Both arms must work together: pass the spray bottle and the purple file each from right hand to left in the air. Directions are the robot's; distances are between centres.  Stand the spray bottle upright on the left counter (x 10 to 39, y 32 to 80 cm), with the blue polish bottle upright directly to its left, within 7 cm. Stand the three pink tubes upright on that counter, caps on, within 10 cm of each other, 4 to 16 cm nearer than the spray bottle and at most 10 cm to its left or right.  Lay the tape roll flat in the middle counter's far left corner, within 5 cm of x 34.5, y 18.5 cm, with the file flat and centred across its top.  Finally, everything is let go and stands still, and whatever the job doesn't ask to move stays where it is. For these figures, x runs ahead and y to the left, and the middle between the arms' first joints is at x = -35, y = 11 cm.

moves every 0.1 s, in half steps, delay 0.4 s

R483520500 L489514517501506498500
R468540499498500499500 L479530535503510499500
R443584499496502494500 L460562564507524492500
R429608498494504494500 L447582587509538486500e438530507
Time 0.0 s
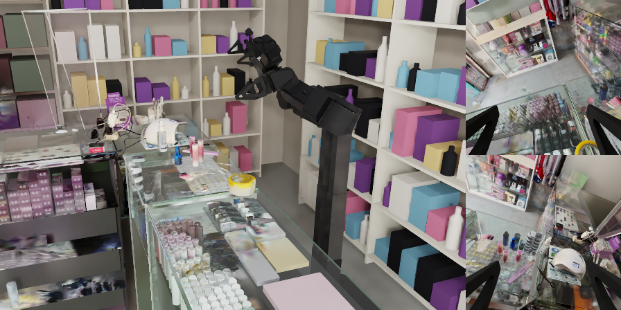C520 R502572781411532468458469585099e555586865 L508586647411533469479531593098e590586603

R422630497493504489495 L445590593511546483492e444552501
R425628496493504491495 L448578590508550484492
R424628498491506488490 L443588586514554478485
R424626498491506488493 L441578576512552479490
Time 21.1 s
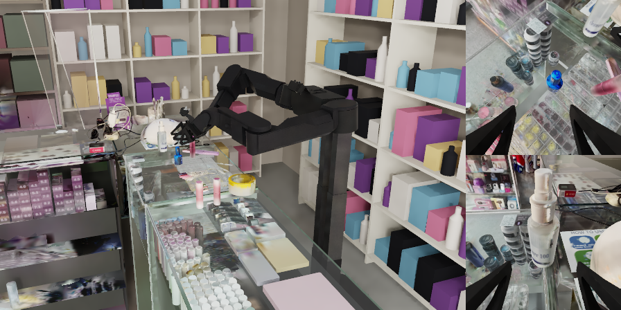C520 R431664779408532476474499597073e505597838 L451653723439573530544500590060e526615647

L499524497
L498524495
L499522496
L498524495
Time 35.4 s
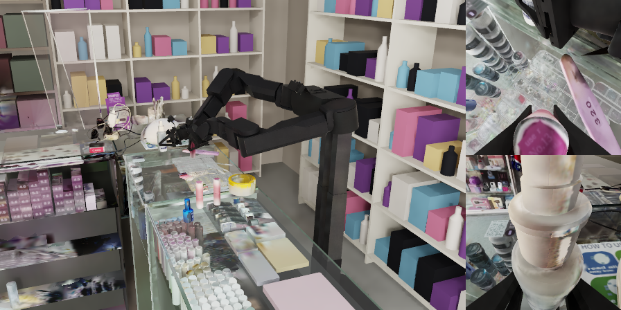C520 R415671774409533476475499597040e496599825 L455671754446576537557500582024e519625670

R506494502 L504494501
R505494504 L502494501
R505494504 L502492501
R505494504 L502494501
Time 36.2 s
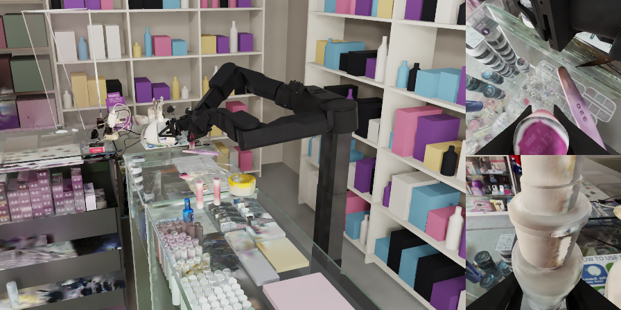C520 R415660774409532476474500597040e498594827 L454661754445575538557500582024e518619670

hold
hold
hold
R509500476500496500490 L509494476
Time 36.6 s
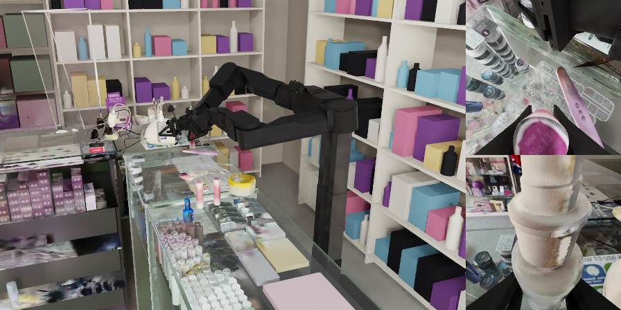C520 R415659774408532476474500597040e499593828 L455660754445574538558500582024e519619669

R518500449500492500490 L520490450
R535502402501478498490 L533478408
R548502360501466498490 L543470386
R558500340498456499490 L551464378
R558500345499452497490 L554464381
R555504358501452498490 L553466383
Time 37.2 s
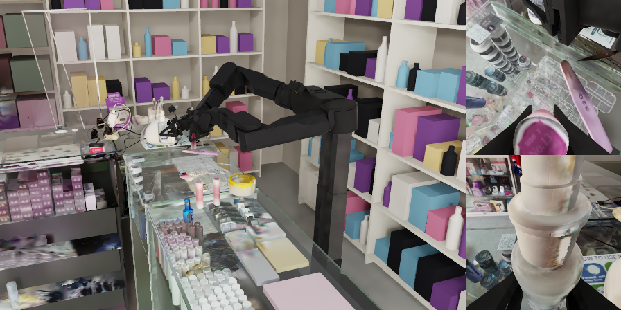C520 R417659771409532475473499596040e498593826 L457659747446575538557500582024e521619662

R553506360501450498490 L549466382
R554510362503446499490 L543466375
R546508366502446501490 L540466372
R537510375502448501490 L532466369
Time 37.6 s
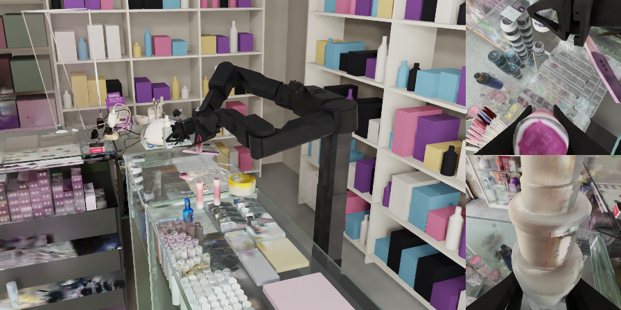C520 R427658744420531449446500584040e494591817 L466654722445575538557500582024e532616638

R533510374502448501490e478496396 L529466368
R531508373502452501490e480496384 L523466366
R530504370504452506490 L518468362
R529498372501454504490 L507468358501494503490
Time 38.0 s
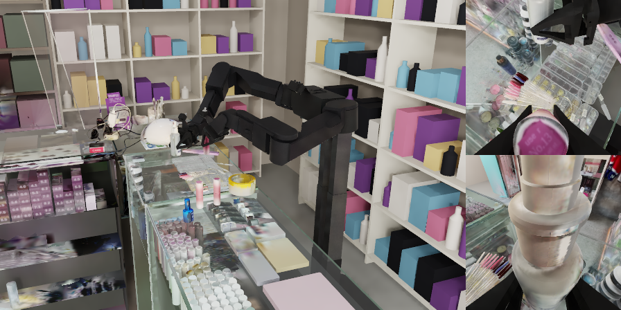C520 R441657715448531420416501555040e490590805 L475647696446575539558500581024e549613618

R526504369499458502490 L499468351502492501490
R532504365499462504490e502530365 L494472347500490500490
R531498362499466504490e512532362 L490474345499490502490
R528498376501474504490 L490496350500490500490
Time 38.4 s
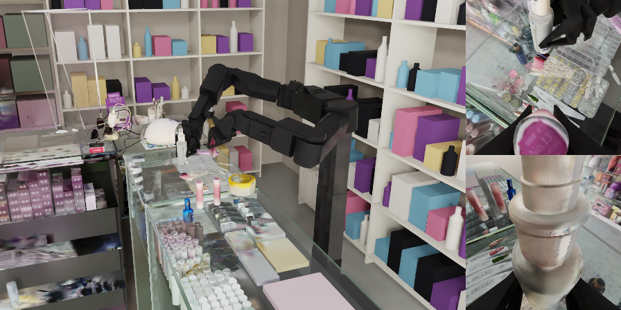C520 R452658690483532407402501518040e487590785 L482641672447574541561500579024e569610605

R513502392499486504490 L489514349503488499490
R513504422499492502490 L493548368503490499490
R508498437 L495576385503490497490
R507494464 L501624415501492492490
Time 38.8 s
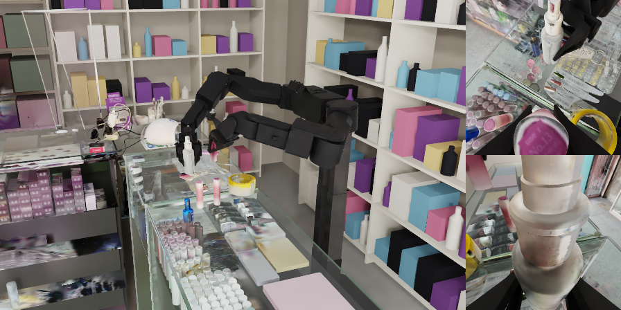C520 R462658665511532406401502489040e487595762 L483636645447574540561501579024e581609600

R500494481 L502642437500492494490
R500498489 L507638464501496492490
R500500489 L507626479501496492490
R502500490 L503590492500498494490
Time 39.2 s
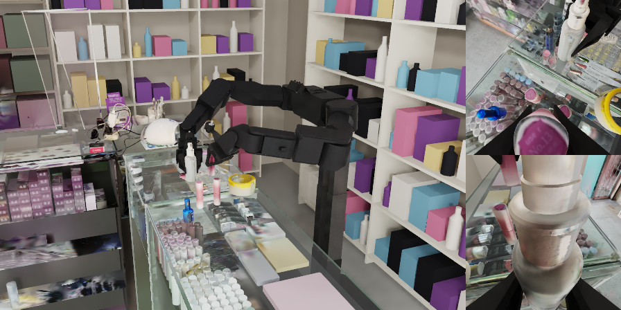C520 R465659653516534407401499483040e490599749 L482643623444572540560502580024e585611599

R503500491 L503572503500500494490
R506500489 L498556506
R505502491 L502556505
R504500495 L503544503500500494529
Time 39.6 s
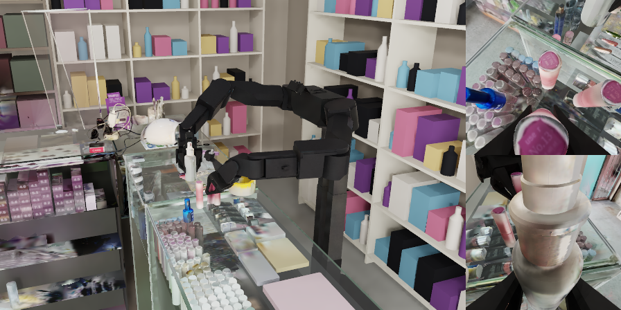C520 R464658652515533407401499483040e490599748 L483664616443573538557502582024e584618599

L503534503500500494529
L499514502501500496525
L499504502499500496507
L497472501
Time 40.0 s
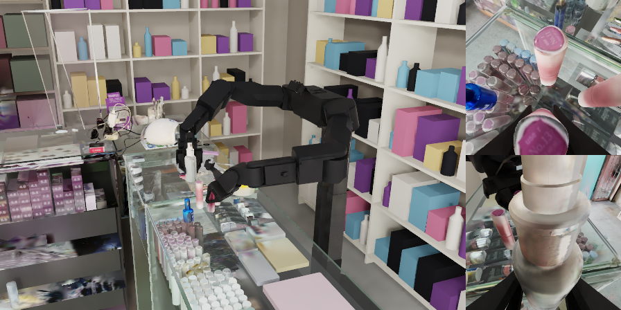C520 R465658651516533407401500483040e491600748 L483672616443573539558502582025e583621599

L494438504
L488398510501508504500
L489382519502514505500
L476384536504520508505
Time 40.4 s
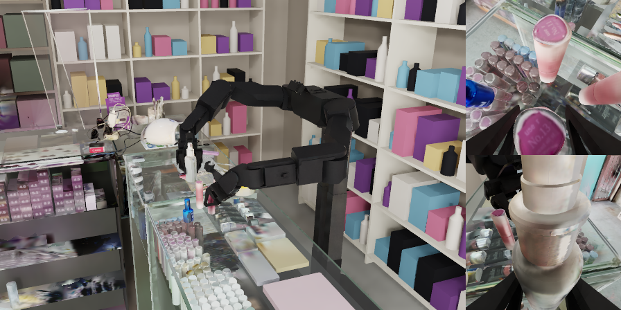C520 R465658650516532407401500483040e491600747 L483672616445574538557500582050e583620600

L463390557507526511505
L445414587507530509506
L441432600507530509500
L444454597508524507500
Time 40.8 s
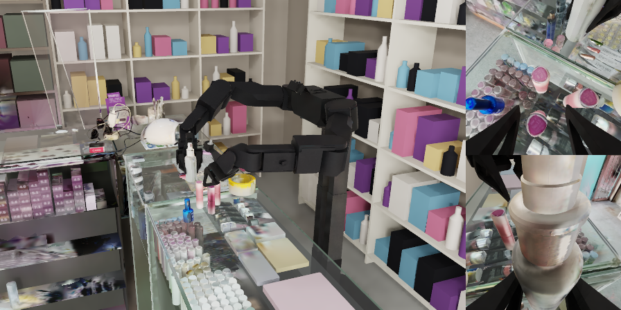C520 R465658650516532407401500483040e491600748 L483652619447573544563499578051e581614600

L450470586505516504500
L463482561502508501500
L470488547
L484496522
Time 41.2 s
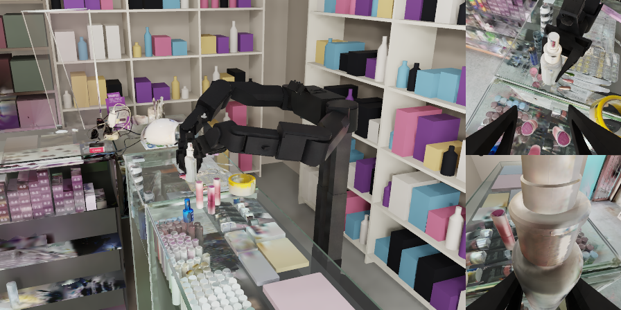C520 R465658650516532407401500483040e491600748 L474634637453566559578500562056e570608605

L494502511
L497504503
L497504503
L497504501
